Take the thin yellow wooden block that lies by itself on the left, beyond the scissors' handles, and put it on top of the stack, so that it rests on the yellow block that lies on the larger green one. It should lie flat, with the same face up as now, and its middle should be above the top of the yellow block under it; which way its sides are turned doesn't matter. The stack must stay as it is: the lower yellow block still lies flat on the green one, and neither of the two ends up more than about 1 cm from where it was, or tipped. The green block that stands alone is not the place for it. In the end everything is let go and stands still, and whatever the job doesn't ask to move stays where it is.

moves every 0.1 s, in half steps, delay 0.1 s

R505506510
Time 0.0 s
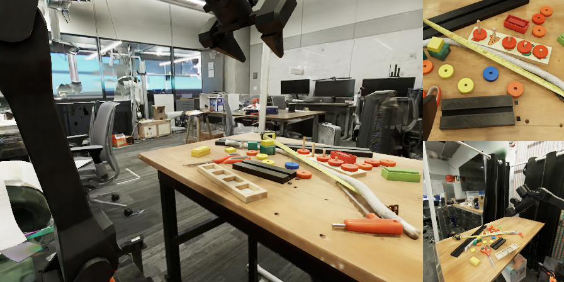C513 R519486369556563553566504425086

R514520541498500504500
R523544583497502510500
R525568623495504512500
R513588654495504510500
R494608673493504510500
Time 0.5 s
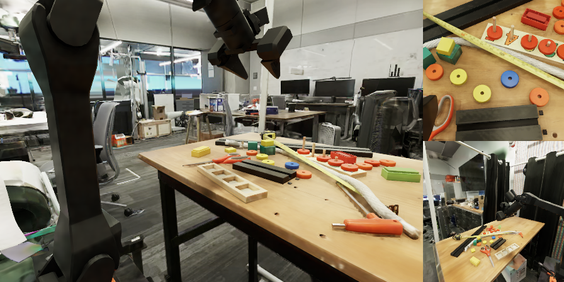C513 R523497388553568551565506424086

R470624680492506508500
R448630673492506504500
R431630656494504500500
R425616627496502498500
R435592592498502498500
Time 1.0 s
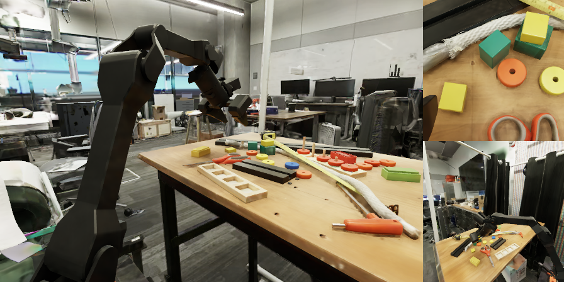C513 R511529430551574543563502422086

R459556552
R485520519
hold
R504498500
hold
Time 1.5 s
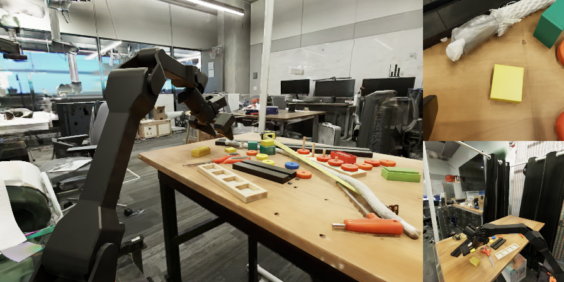C513 R503540439552574542562501421086

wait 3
R508504506498502500482
R517510509498504500482
R521514511498504500477
R521516511500504502492
R519520509500504502488
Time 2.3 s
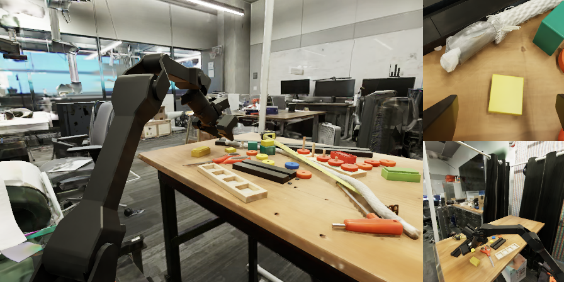C513 R506541441553574540560500420052

R519522509500504502500
R514524507500504500500
R510522507500504500500
R506514504
R504512502
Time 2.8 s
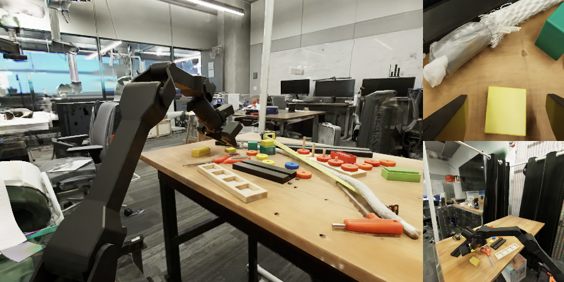C513 R510547442554575538558501418048

R502516502
R502516502
R502514500
R502510500
R502506500
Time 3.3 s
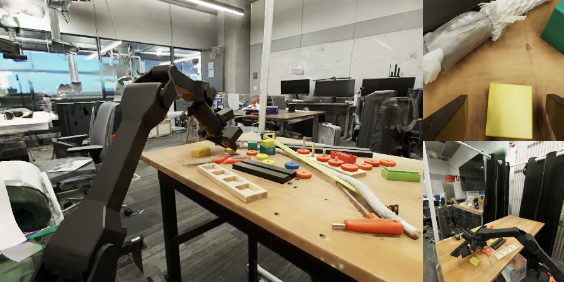C513 R510550443554575538557501418048

R502500500500500500470
R500500500500502500470
R500500500500500500484
R500502500500500500495
R500502500500500500495
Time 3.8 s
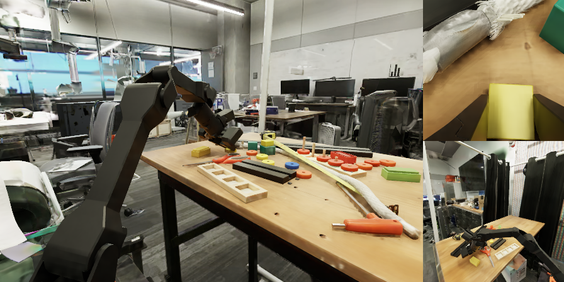C513 R510551443554575538557501418024

R500502500500500500495
R500496500500500500505
R500490500
R500484498
R498478498
R496478498
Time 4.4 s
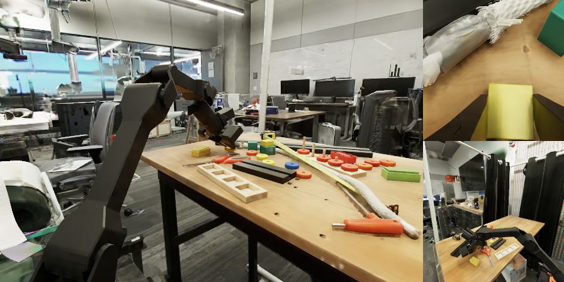C513 R510549442554575538557501418024

R494474498
R494476496
R494476494
R496484498
R498494500
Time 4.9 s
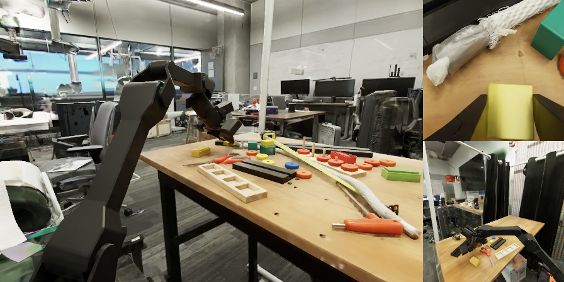C513 R509544442554575538557500418024

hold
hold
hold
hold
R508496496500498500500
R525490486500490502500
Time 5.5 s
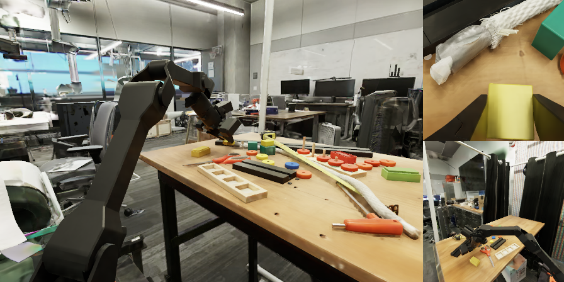C513 R509544442554575538557501418024

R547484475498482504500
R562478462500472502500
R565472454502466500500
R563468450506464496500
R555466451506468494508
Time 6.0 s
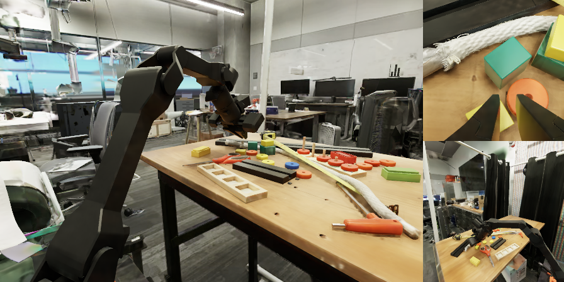C513 R521539435545576547570502429010

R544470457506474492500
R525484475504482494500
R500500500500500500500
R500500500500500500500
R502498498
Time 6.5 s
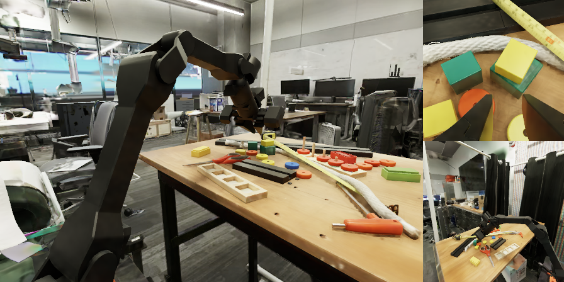C513 R530534426538572558582502443018

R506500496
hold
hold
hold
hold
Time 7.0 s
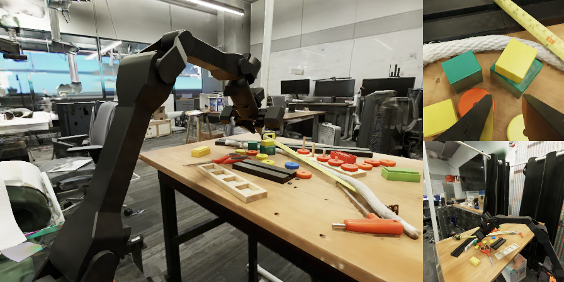C513 R530534426538572558582502443018

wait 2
R492502500500500500511
R480506505500498500511
R474512508498496500515
R475512510498496500509
R478510507500498500516
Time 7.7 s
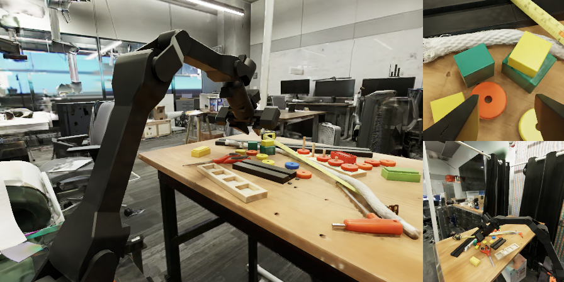C513 R526535427537572558583502444038

R476512507500498502509
R478514507500498502508
R480514505
R486508505500498500500
R488508503
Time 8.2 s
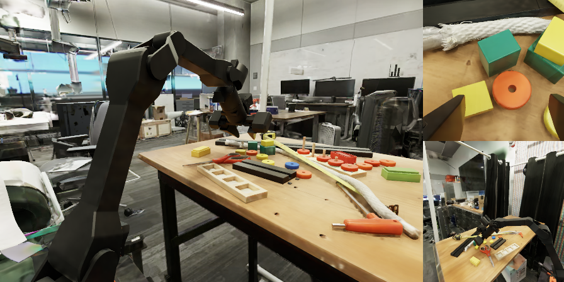C513 R521538429536573559584503446051

R488508505498498500500
R486510505
R488510505
R488510503
R490508503500498500500
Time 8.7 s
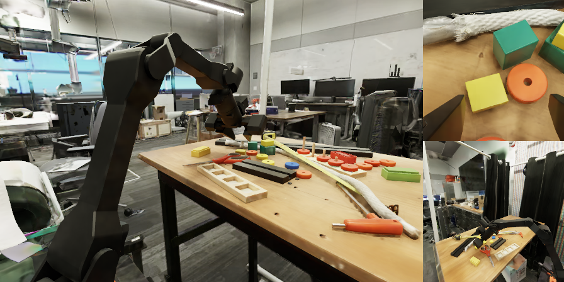C513 R518540430535573558585502447051

R492508502
R494506500
R494504502
R494506502
R496506502
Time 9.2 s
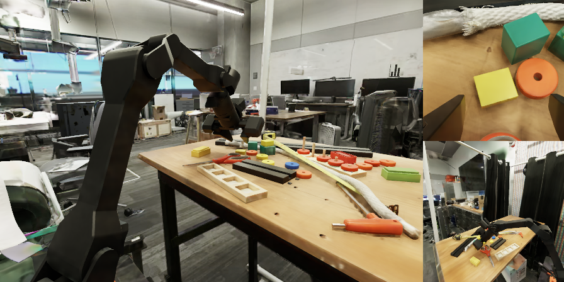C513 R516541430534573559585502448051

R494506502
R494506500
R494506500
R496506500
R496506502
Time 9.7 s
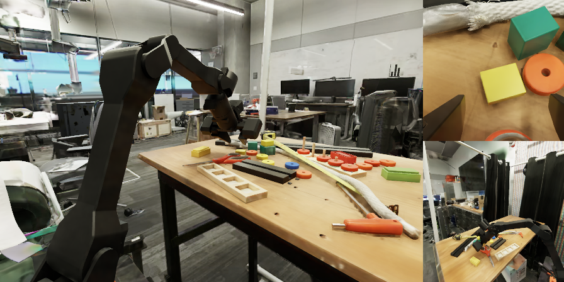C513 R515543430534573559585502448051

R496506502
R494506502
R494508500
R496506500
R498504500
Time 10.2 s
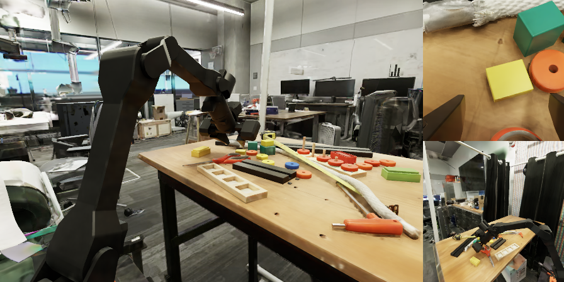C513 R513544431534573559585502448051

hold
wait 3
R502508504
R502516508
R502516504
R502514504
